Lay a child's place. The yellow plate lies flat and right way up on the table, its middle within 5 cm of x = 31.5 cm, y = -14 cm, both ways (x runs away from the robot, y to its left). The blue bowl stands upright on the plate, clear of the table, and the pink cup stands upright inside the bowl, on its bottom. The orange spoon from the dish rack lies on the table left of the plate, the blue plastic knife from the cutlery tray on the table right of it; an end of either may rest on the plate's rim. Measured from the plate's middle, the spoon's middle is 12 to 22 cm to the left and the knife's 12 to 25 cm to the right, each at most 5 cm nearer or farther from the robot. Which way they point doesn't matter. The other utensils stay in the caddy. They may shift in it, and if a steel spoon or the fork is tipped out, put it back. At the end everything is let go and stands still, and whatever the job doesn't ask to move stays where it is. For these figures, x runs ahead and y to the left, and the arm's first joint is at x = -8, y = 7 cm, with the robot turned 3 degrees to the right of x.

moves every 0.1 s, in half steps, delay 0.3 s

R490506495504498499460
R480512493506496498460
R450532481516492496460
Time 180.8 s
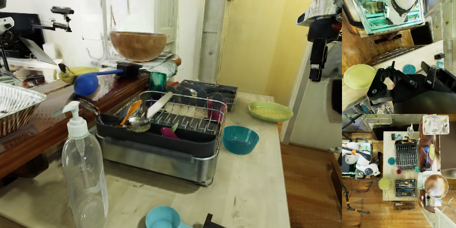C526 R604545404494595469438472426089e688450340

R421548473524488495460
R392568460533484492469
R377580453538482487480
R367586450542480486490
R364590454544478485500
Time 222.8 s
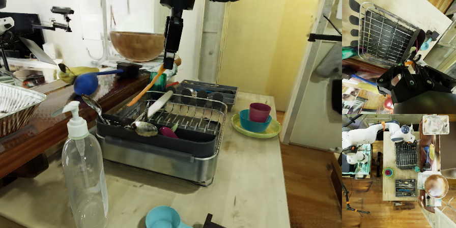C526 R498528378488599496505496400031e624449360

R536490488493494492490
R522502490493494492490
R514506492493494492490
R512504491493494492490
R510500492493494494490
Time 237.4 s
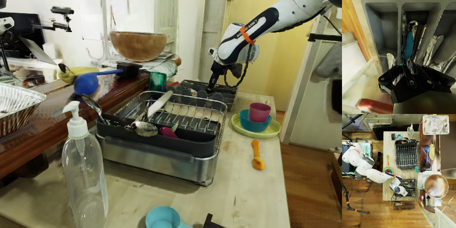C526 R550593520477593527468519407021e622482414

R504504509
R506498510
R505498509
R505498509
R505498509
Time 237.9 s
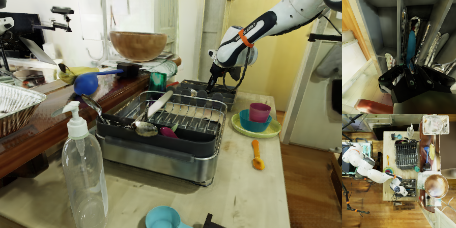C526 R549596521476593528468520407020e621484415

R505498509
R505498509
R505498509
R505498509
R505498509
R504498505
R503500501
R500500496
R499502492
R499502492502500499480
R501502491502500499480
R503502490501500497482
R502500489499500498486
R502500489499500498486
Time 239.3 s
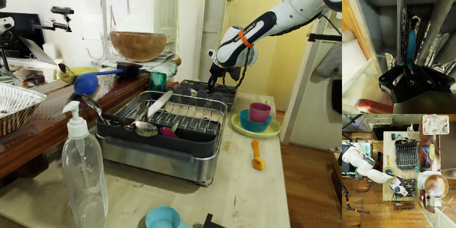C526 R548596521476593529468520408016e621484415

R502500489499500498486
R502500489
R502500489
R502500489
R505500490
R505490490
R504480488
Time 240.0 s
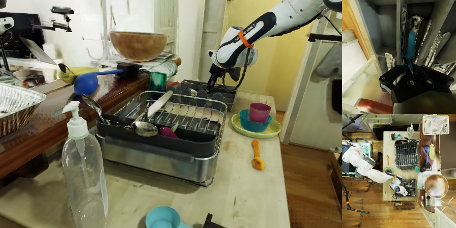C526 R548596521476593529468521408014e621484415

R502462484
R502446482
R498418479
R496396478
R500400477
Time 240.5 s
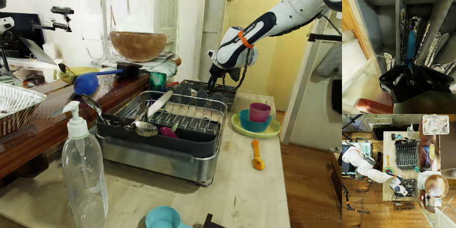C526 R548596520476593529468521408014e621483415

R502412478
R505438479
R506460483
R508476486
R506480489
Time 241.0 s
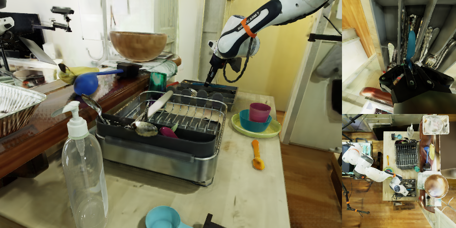C526 R547584519475592530469522408014e622477411

R505480490
R502478493
R500480494
R500488496
R499496498
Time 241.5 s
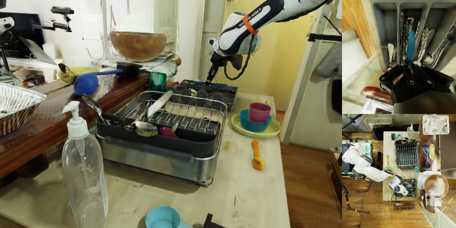C526 R547582518476593529468521408014e622475410

hold
R500506500
R499506503
R497504503
R498502505
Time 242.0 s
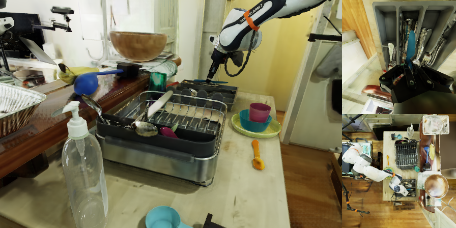C526 R548579517477593528468520408014e623474409

R498502505
R498502505
R498502505
R498502505
R511502496501504502490
R523502487501508502490
R563500463499518503490
R597496439498526505490
R633490412496534506490
R655484391494540507490
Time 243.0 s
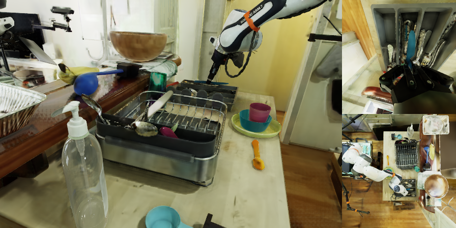C526 R549581516477593528466520408014e624473408

R669480377492544507490
R674478369492546507490
R670480368493544509490
R663482371495542508490
R631506394497534508490
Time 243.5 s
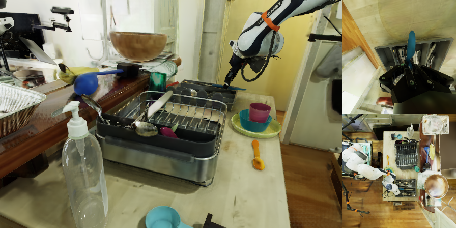C526 R569582507481594529448516416014e629463401

R598530415498526505490
R556558446500516504490
R527578470501508504490
R508572488
R499564503
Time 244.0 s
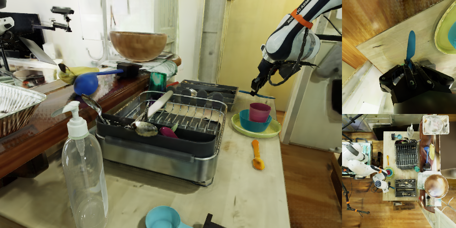C526 R597585487485595528428509431014e639452388

R497550510
R496540512
R495522515
R495512515
R494504517504496500518
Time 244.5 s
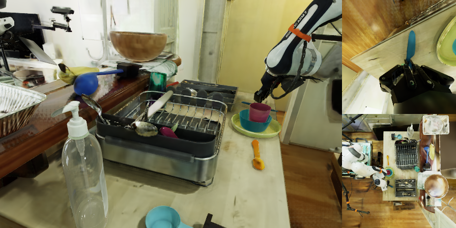C526 R600596482485595528425508434014e638455393

R493500516504496500518
R493500516504496500518
R495500515504496500509
R496502512
R497502508
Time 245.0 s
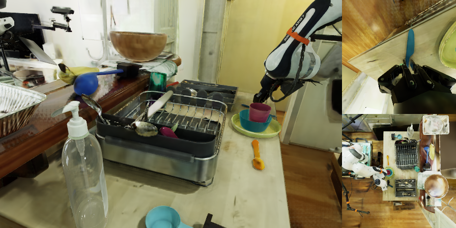C526 R600599482485595528425508434023e637456394

R497502503
hold
hold
hold
hold
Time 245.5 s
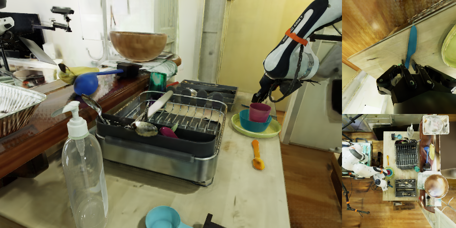C526 R599599484485594529426509433032e637457395

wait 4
R502486495
R505474492
R514436480
R523402465
R547368443497502499540
R567348423496500500540
R587344409495500498540
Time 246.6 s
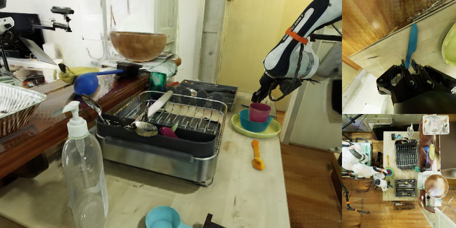C526 R599596485484594531426509433032e638455393

R600348399495498498540
R605364400495498498534
R602378403495498498525
R582410417497498497515
R563436431497498497505
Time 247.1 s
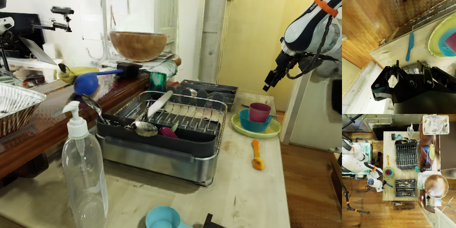C526 R610571479483593532425509434069e648445371

R539468446496498495500
R525488460494498496500
R517500472494498496500
R515504477494498496500
R516504479494498496500
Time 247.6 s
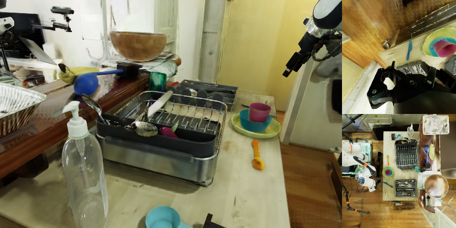C526 R621556470483593532425509434089e658442350

R514504480494498496500
R512500482
R506496487
R501496491
R496496495
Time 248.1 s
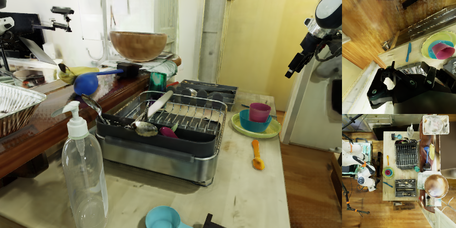C526 R622557468484594530426509433089e658442348

R495500498
R494502500
R496502501
R497502503
hold
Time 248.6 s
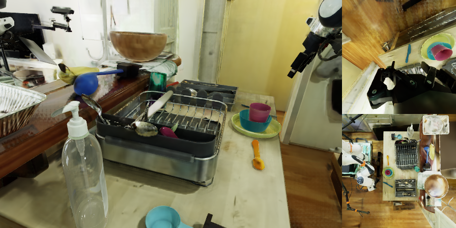C526 R623556466484594529426509433089e659442346

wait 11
R500500504
R500498504
hold
hold
hold
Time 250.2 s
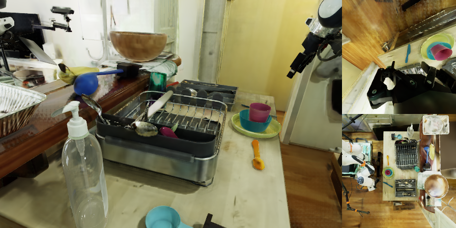C526 R623556466484594529426508433089e659442347

hold
hold
hold
hold
hold
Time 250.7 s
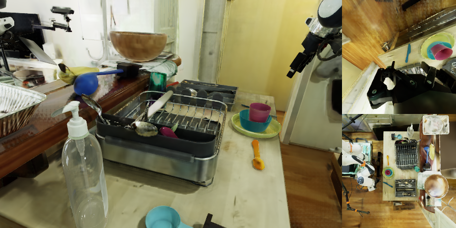C526 R623556467484594529426508433089e659442347

done
